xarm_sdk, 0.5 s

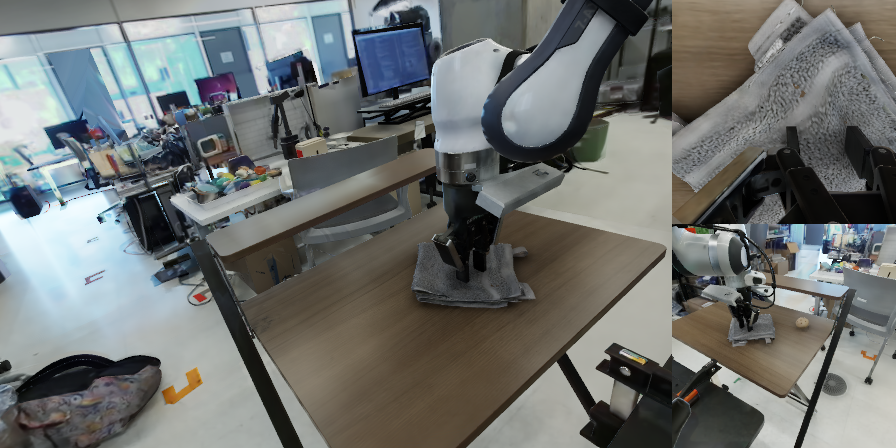R 602 30 25, 0 1 -100, 0 100 1, 40. Camera 260 435 381, 82 -41 -40, -52 -83 -20
arm.set_servo_cartesian([602.3, 29.8, 25.2, 179.4, 0.0, 180.0])
arm.set_gripper_position(384)

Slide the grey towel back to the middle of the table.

arm.set_servo_cartesian([616.0, 31.9, 29.8, 179.5, 0.7, 179.4])
arm.set_gripper_position(385)
